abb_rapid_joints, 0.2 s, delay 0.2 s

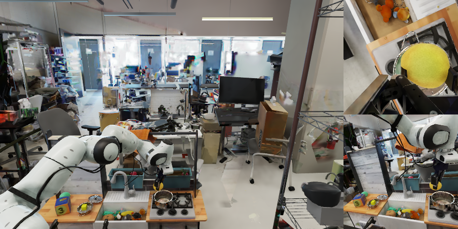R joints -25 56 -11 -74 27 128 62, 643 -367 289, 11 18 -98, 93 -36 4, 54. Camera -423 -478 1099, 96 2 -28, 3 -100 0
MoveAbsJ [-25.1,56.4,-11.1,-74.1,26.7,127.8,62.3], vmax, fine, tool0;
g_MoveTo 54.4;

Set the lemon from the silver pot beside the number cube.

MoveAbsJ [-20.0,45.0,-10.1,-93.9,27.0,135.2,59.1], vmax, fine, tool0;
g_MoveTo 15.2;
